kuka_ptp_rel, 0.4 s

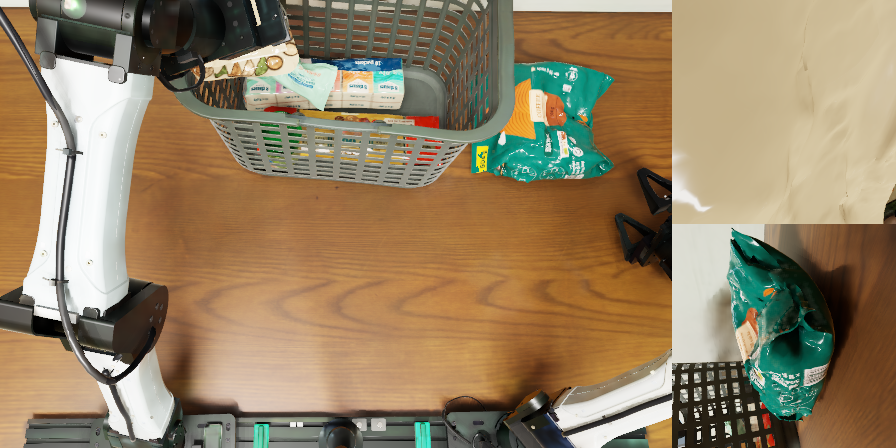R joints -54 114 48 18 -69 44, 347 -458 83, 89 36 -28, -26 -11 -96, 107. L joints -13 113 144 -85 14 -27, 425 116 375, 52 -33 -79, 6 -91 42, 101. Camera 19 32 902, 33 -3 -94, -1 -100 3

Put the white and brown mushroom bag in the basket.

R: PTP_REL {A1 0.09, A2 0.21, A3 0.11, A4 -0.02, A5 -0.08, A6 -0.19}
R: GRIP(107.3)
L: PTP_REL {A1 -4.35, A2 15.51, A3 7.23, A4 3.11, A5 12.41, A6 7.89}
L: GRIP(60.1)
